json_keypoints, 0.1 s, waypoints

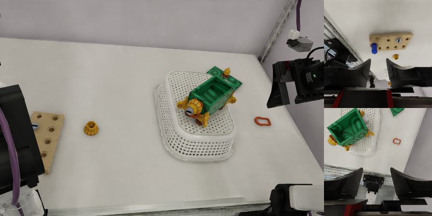R 219 -300 267, 56 11 -82, 18 -98 0, 90. L 222 362 136, 6 1 -100, 99 -15 6, 52. Camera -249 190 731, 66 -24 -71, -15 -97 19
{"right": {"points": [151.1, -312.8, 365.1, 208.7, -245.9, 266.8, 228.8, -354.5, 266.7]}, "left": {"points": [214.3, 359.8, 255.9, 257.2, 356.3, 138.3, 186.4, 366.9, 134.0]}}

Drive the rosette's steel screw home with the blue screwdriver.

{"right": {"points": [151.3, -313.7, 365.4, 207.9, -246.1, 266.9, 229.0, -354.7, 266.7]}, "left": {"points": [209.6, 360.6, 251.2, 245.9, 357.8, 131.3, 174.8, 368.4, 131.1]}}
